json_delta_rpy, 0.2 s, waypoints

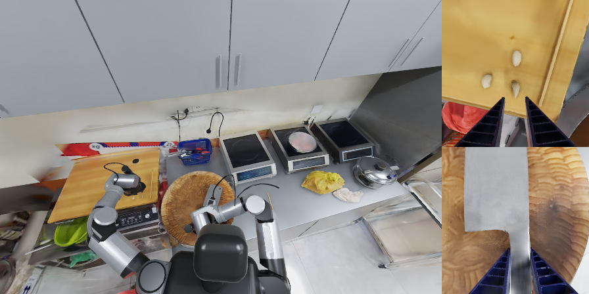R 331 39 165, 47 -11 -88, -20 -98 1, 28. L 464 526 168, 27 15 -95, 50 -87 0, 30. Camera -41 -24 1239, 66 3 -75, 5 -100 1

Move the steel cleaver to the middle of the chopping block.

{"right": {"position": {"x": 13.0, "y": 19.3, "z": -1.2}, "rotation": {"roll": -0.1, "pitch": 0.0, "yaw": 8.5}, "grip": 0.00}, "left": {"position": {"x": 0.1, "y": -0.1, "z": 0.1}, "rotation": {"roll": 0.0, "pitch": 0.1, "yaw": 0.0}, "grip": 0.30}}
